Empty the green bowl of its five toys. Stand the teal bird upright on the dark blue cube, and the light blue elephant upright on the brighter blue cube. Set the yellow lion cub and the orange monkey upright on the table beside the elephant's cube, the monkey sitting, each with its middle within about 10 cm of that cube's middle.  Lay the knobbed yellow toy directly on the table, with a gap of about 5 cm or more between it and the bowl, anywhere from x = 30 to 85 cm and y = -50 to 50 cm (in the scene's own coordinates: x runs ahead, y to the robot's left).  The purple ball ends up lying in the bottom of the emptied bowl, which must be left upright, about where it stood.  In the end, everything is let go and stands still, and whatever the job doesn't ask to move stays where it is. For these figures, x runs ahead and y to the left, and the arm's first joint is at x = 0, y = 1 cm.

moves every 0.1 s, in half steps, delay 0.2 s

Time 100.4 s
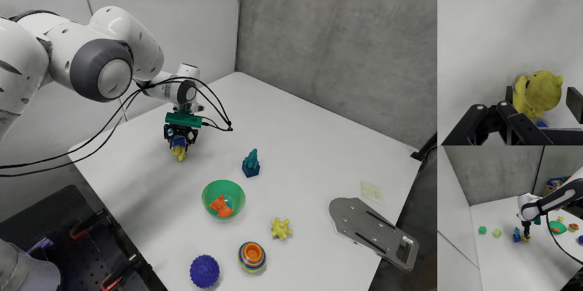C543 R465671426482594472402482502063e441540351

R575418400513474513500
R563436397513474513500
R548450404513474511500
R523468430512478508500
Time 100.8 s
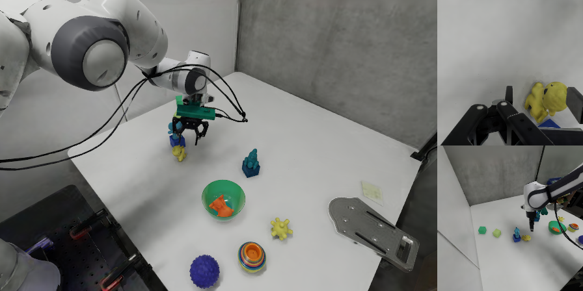C543 R476659421484595474402482495063e443532346

R520474433513478506500
R522476432513476506500
R534474423515474507500
R528478435513480506500
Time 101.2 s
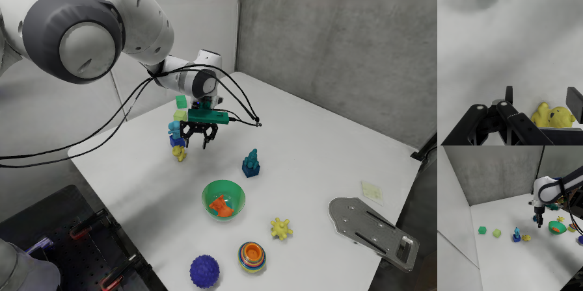C543 R485653408483596478404479484063e447523336

R531480432515480505500
R531482430515478505500
R536484423515474505500
R527484437513478504500
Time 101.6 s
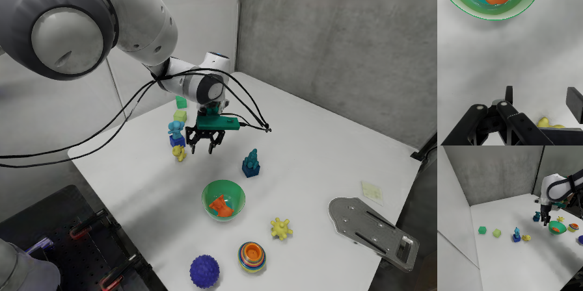C543 R492651399483597481406479475063e448518330

R530488434513478504500
R531492432516476503500
R538494424516474503500
R527494437514480502500
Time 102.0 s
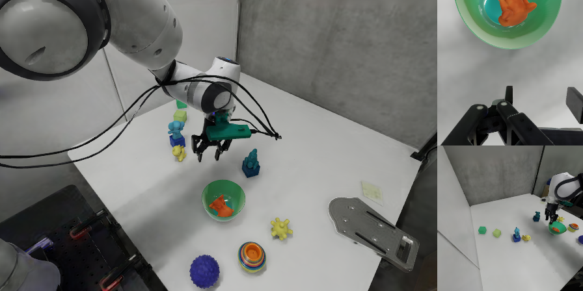C543 R498650390484597485408479467063e449514324

R529500436514478502500
R529504436516476503500
R536510430516474501500
R528508442514480502500
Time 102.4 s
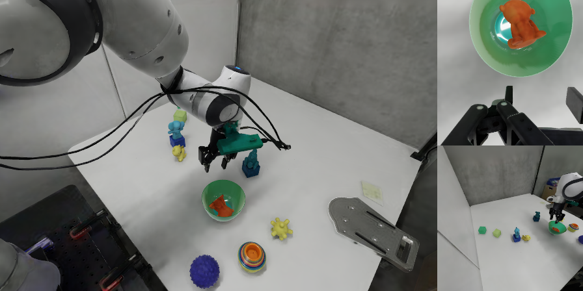C543 R504650380484598488411481458063e451512318

R525514443512480502500
R522518452512480502500
R520522458513480500500
R518524464513482500500
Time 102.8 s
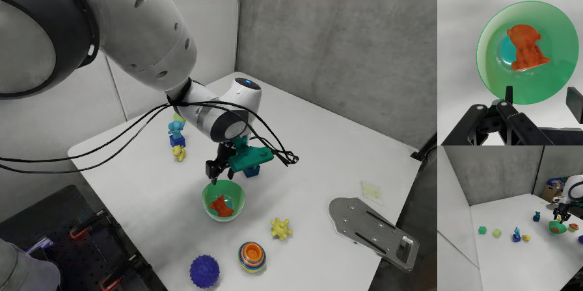C543 R510653369485599492416483449063e454511312

R514524471510486501500
R507526485510488501500
R501528496508490502500
R499528504508492502500
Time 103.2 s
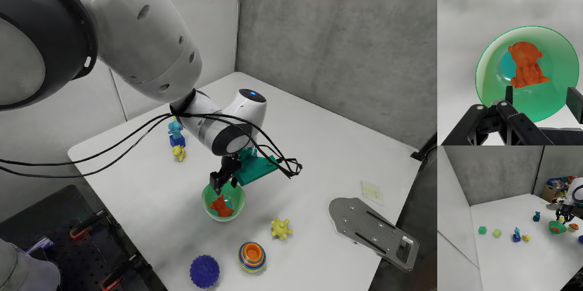C543 R513656362486599495419485443063e455512309

R498526508506494502500
R500526506506494502500
R501526504506494502500
R501524504506494502500
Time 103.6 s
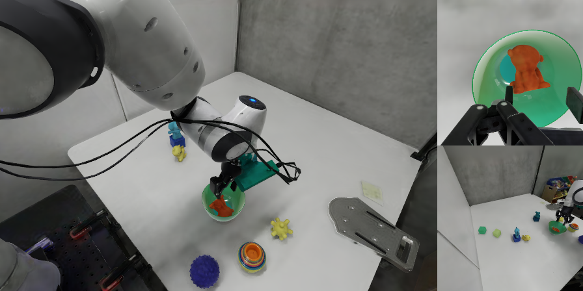C543 R513659361485599495420485442063e457513308

R503518503506496502500
R505512504504496501500
R506508502504496499500
R507506504504496499500
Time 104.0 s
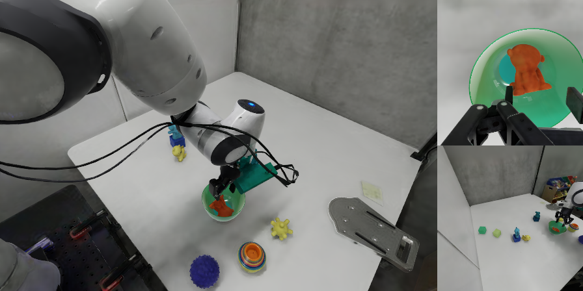C543 R512661361485599496420485441063e458514309

R507506504504496499500
R504506501
R501504503
R501502503
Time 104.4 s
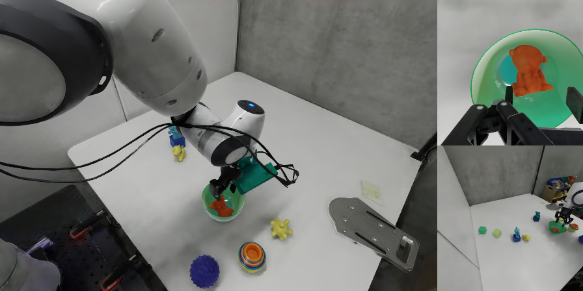C543 R513662361486599496420486441063e458515309

R501500504
hold
hold
hold
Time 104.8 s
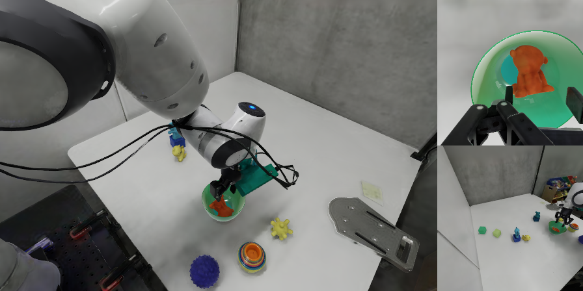C543 R513662361485599497421487440063e459515308

hold
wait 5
R496522499497496503494
R492542499494490506494
R487566500493490508495
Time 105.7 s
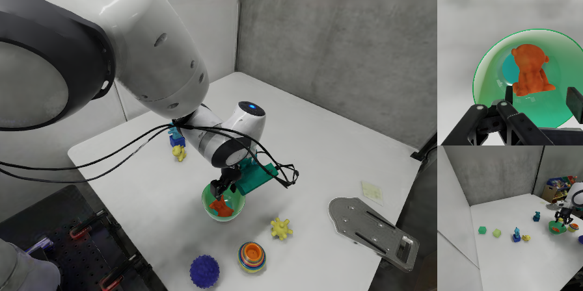C543 R513662362486599498421487439062e459516308

R487576500493490508500
R490570499494492506500
R492562498495494503500
R496550499
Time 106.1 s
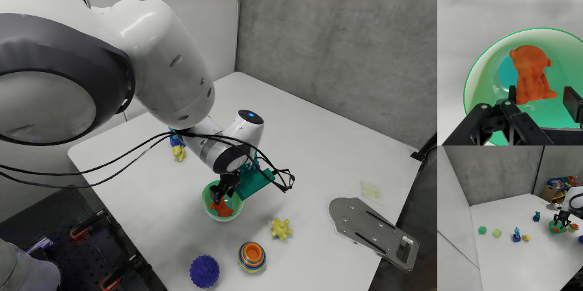C543 R511670362483598495424484437056e462520309

R500534500
R502528501
R502522501
R503522499
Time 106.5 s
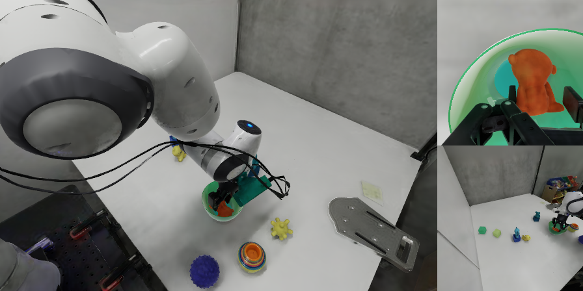C543 R510677361481598494426482436056e465525310

R501522498
R501522498
R501522498
R500518500
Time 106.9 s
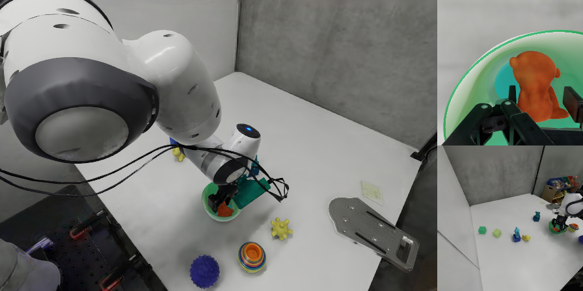C543 R509680361481598494426482435056e466528311

R502512501
R502508501
R503504499
R503502499
